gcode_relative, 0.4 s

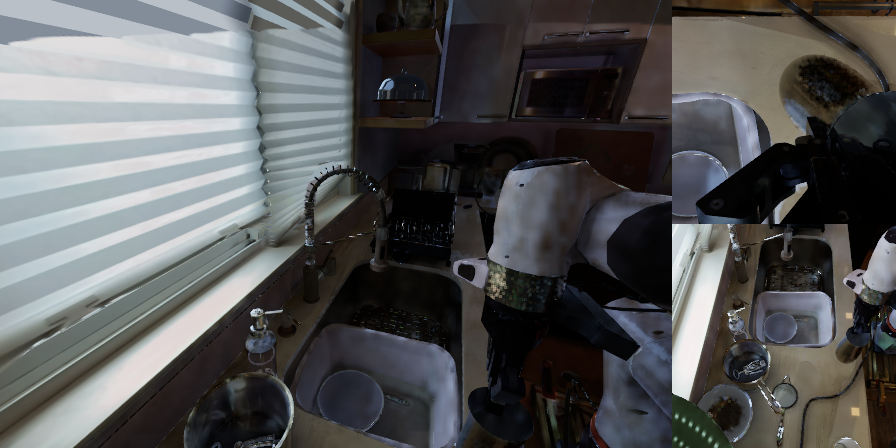R 242 156 437, -1 14 -99, -7 99 14, 5. Camera 322 528 836, 40 -84 -37, -90 -43 0

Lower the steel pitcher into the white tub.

G91 G1 X17.8 Y-20.7 Z-1.9 A0.0 B0.0 C0.0 S0.0
